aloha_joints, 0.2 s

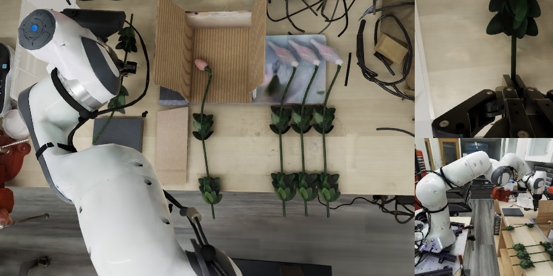R joints 17 64 17 -54 -20 122 -140, 738 338 52, 11 0 -99, -12 -99 -1, 7. Camera 469 -8 865, 12 15 -98, 2 -99 -15
[0.290, 1.123, 0.290, -0.937, -0.357, 2.134, -2.440, 0.08]

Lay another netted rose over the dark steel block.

[0.290, 1.228, 0.325, -0.828, -0.326, 2.136, -2.489, 0.07]
